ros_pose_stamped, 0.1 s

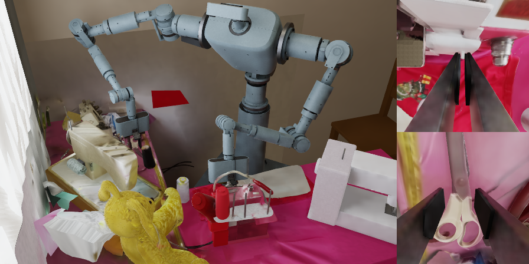R 279 -422 13, -3 -4 -100, 82 -57 -1, 41. L 449 151 56, 33 20 -92, 68 -72 8, 5. Camera 1469 558 1132, -73 -39 -56, -47 88 0
right_pose: {position: {x: 0.2787, y: -0.4224, z: 0.0133}, orientation: {x: 0.886, y: 0.463, z: -0.023, w: 0.009}}
right_gripper: {position: 0.0409}
left_pose: {position: {x: 0.4492, y: 0.1510, z: 0.0564}, orientation: {x: -0.908, y: -0.370, z: -0.192, w: 0.032}}
left_gripper: {position: 0.0046}

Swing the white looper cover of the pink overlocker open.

right_pose: {position: {x: 0.2787, y: -0.4224, z: 0.0133}, orientation: {x: 0.886, y: 0.463, z: -0.023, w: 0.008}}
right_gripper: {position: 0.0273}
left_pose: {position: {x: 0.4481, y: 0.1503, z: 0.0553}, orientation: {x: -0.903, y: -0.369, z: -0.217, w: 0.039}}
left_gripper: {position: 0.0000}
